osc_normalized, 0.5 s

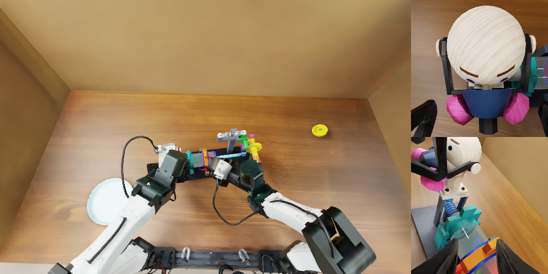R 313 32 155, 53 80 -29, 83 -43 36, 36. L 293 174 170, 64 9 -77, 13 -99 -1, 92. Camera 12 40 895, 49 1 -87, 3 -100 0

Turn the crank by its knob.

[-0.022, -0.376, 0.030, 0.052, 0.268, -0.418, 0.14, -0.231, -0.193, 0.116, 0.008, -0.244, -0.380, -0.95]
